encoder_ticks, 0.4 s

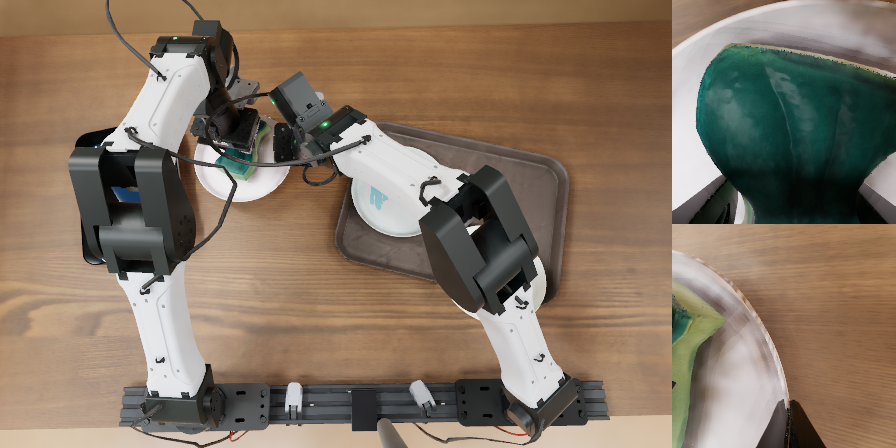R joints 39 135 106 -30 -2 38, 443 117 61, 37 36 -86, 9 -93 -35, 2. L joints -4 134 112 -69 2 11, 450 215 62, -1 -5 -100, -24 -97 5, 50. Camera 62 33 790, 30 1 -95, -2 -100 -1
2492,3586,3256,1704,2020,2482,2,2006,3567,3319,1265,2071,2172,50

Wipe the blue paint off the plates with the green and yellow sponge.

2493,3582,3256,1700,2020,2478,0,2018,3513,3203,1316,2071,2173,44
